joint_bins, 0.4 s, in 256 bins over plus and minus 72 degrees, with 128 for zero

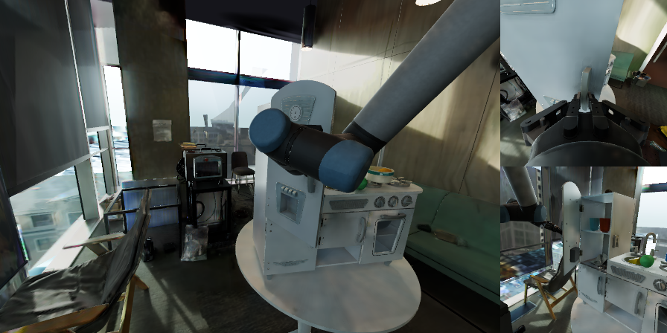R joints -158 -72 129 -160 -152 75, 467 102 609, 44 -77 -46, -87 -49 0, 14. Camera 49 492 754, 88 -41 -23, -41 -91 3

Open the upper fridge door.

134 131 112 171 130 162 0
